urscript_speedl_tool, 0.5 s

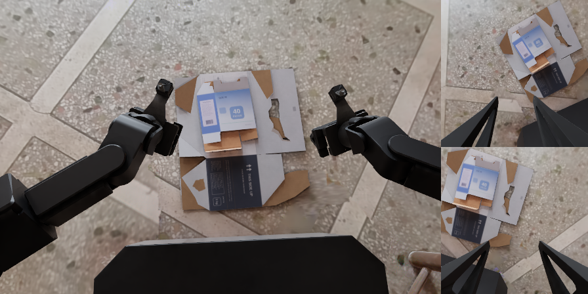R 286 720 214, -13 94 32, 93 0 38, 83. L -105 685 207, 15 93 35, 92 0 -38, 59. Camera 950, 3 97 24, 100 -4 0

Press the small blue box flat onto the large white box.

halt
